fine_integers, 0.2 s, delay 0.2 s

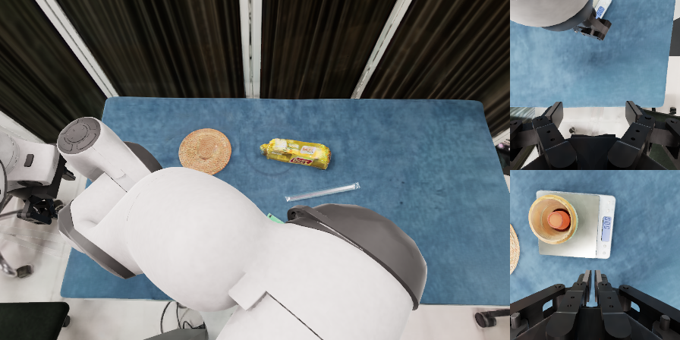R 420 249 95, 2 2 -100, -86 51 0, 6. L 384 371 214, 1 -4 -100, -100 2 -2, 74. Camera 176 -30 851, 38 0 -92, 0 -100 0
41953,24863,9505,-15409,27084,205,598,38430,37145,21394,21882,-22297,591,7370

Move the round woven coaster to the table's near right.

45300,18124,11473,-17306,26088,255,1395,43882,33912,17420,21879,-22046,505,6677
